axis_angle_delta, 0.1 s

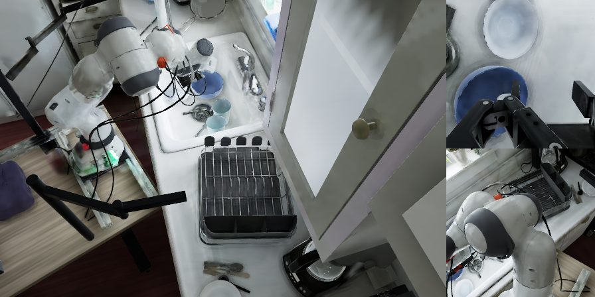R 487 137 38, 3 55 -83, -4 83 55, 60. Camera -38 -923 1201, 30 44 -84, 82 -57 0

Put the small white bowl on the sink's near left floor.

position: -1.5 -0.7 1.8; rotation: -0.46 0.83 -0.32 3.3; gripper: 8.8
